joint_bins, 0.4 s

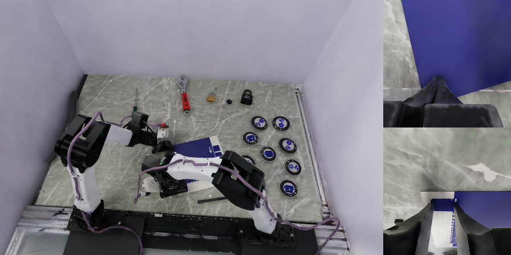R joints 68 118 79 -52 1 -40, 151 7 14, 1 -1 -100, 95 32 1, 28. L joints -18 114 50 10 60 50, 319 61 20, 2 -92 -40, -100 -2 0, 0. Camera -133 -42 920, 53 3 -85, 6 -100 1

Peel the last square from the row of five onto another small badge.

120 90 120 129 128 120 0 128 128 128 129 128 126 0
